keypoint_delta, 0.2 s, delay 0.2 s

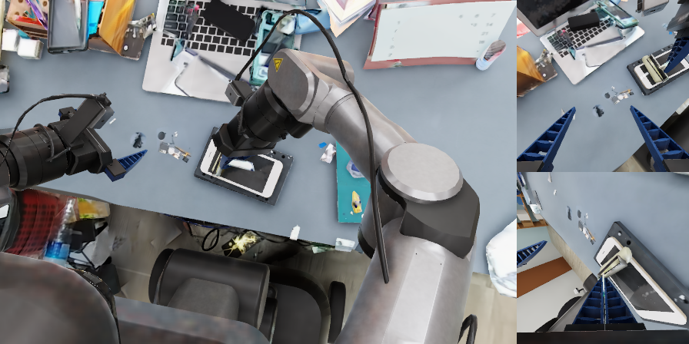R -169 807 112, -61 71 -35, 71 69 15, 2. L -358 765 169, 43 81 39, 67 0 -74, 100. Camera 863, -13 98 12, 99 13 0

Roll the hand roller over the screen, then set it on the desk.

R494504501504503501498497500 L500500500503500497497500504
